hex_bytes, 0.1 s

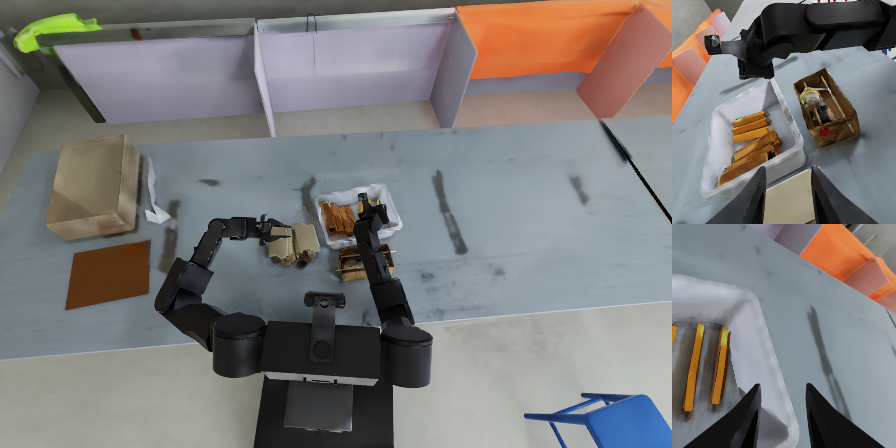R 180 1146 746, 42 42 81, 79 -60 -10, 29. L -159 1080 605, 95 30 11, -1 39 -92, 29. Camera 1333, 1 86 51, 100 -1 0

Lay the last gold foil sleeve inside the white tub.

7FF7F680280080D814B42800800800800800800B2C
